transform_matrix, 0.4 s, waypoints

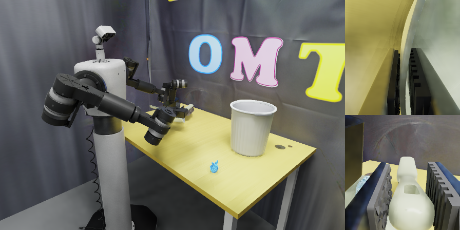R 414 314 148, 28 96 2, 96 -28 0, 22. L 319 398 45, -15 28 -95, 52 84 17, 6. Camera 504 -1153 627, -10 93 -34, 99 10 0
right matrix: -0.006 0.961 0.278 0.414 -0.021 -0.278 0.960 0.314 1.000 0.000 0.022 0.148; gripper: 0.022
left matrix: -0.840 0.523 -0.146 0.319 0.471 0.835 0.283 0.398 0.270 0.169 -0.948 0.045; gripper: 0.006

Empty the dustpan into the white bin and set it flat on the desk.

right matrix: -0.064 0.890 0.452 0.420 -0.092 -0.456 0.885 0.255 0.994 0.015 0.112 0.196; gripper: 0.000
left matrix: -0.841 0.522 -0.144 0.319 0.471 0.836 0.281 0.398 0.267 0.169 -0.949 0.045; gripper: 0.000
